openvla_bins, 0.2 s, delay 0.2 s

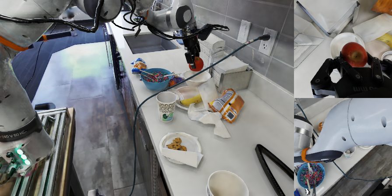R 257 -177 1010, 34 79 51, -48 61 -63, 68. Camera 564, -3 -82 -56

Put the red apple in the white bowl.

128 128 128 129 128 127 77
